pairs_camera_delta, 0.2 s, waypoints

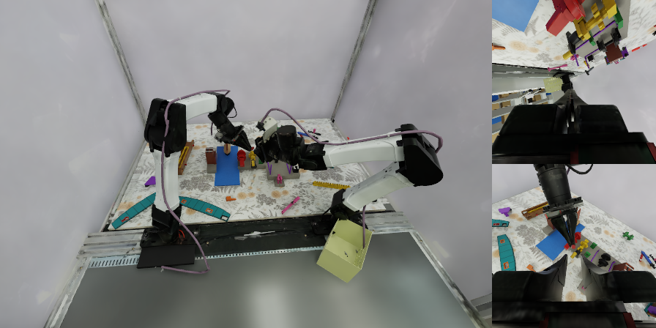R 48 -59 802, -61 -34 72, 74 -57 35, 28. L 8 -65 854, 57 67 48, 55 -74 39, 3. Camera 707, 0 -73 -69

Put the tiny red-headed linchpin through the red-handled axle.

R: position x=+0 y=+0 z=+0 grip=-1 | L: position x=+1 y=-3 z=+0 rotation rx=+0.7 ry=+0.2 rz=-0.1 grip=-3
